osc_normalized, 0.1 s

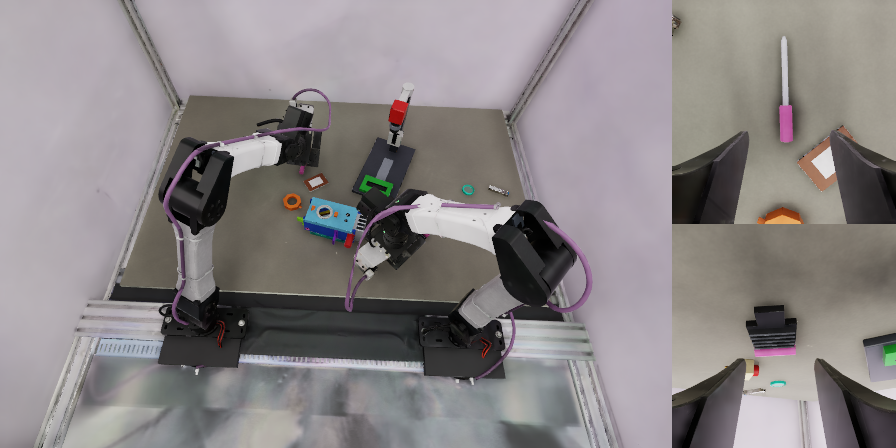R 229 -175 60, 21 -14 -97, 72 69 5, 56. L 474 114 66, 69 -7 -72, -10 -99 0, 68. Camera -192 -1 869, 49 1 -87, 4 -100 2

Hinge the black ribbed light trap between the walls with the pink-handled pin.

[0.003, 0.003, 0.003, 0.000, -0.007, -0.002, -0.24, 0.000, 0.000, 0.000, 0.000, 0.000, 0.000, -0.54]
